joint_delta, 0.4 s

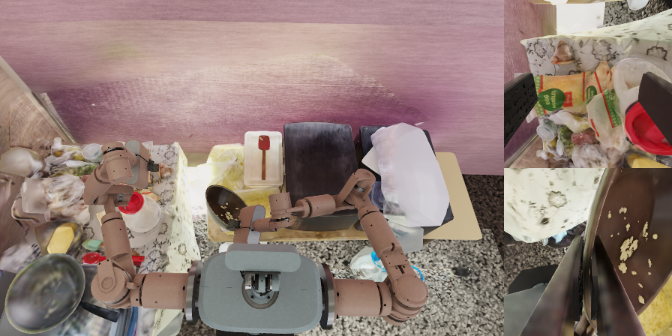R joints -17 101 14 -102 55 80 27, 266 116 338, 19 56 -81, 98 -20 9, 3. L joints 3 65 -54 -105 -81 139 18, 423 424 484, 26 3 -96, -96 -8 -26, 82. Camera -94 19 1506, 48 2 -88, 3 -100 0

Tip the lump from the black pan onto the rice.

R497497504501511495493497
